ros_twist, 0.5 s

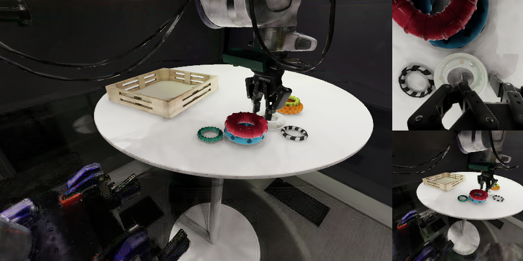R 621 -75 15, -1 -1 -100, 25 97 -1, 41. Camera 163 -321 262, 56 65 -52, 75 -67 -2

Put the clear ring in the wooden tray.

twist: {linear: {x: 0.000, y: 0.000, z: 0.001}, angular: {x: 0.01, y: 0.01, z: 0.00}}
gripper: {position: 0.000}
